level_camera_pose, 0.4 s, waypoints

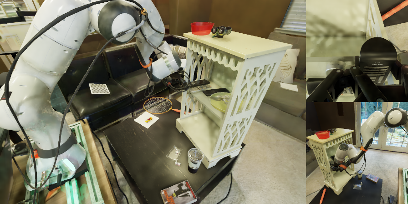R 183 503 866, 47 86 20, -38 -1 93, 51. Camera 925, -2 58 81, 100 4 0
R546626466547586520462499593051

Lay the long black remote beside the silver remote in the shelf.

R545625466547586520462499593068
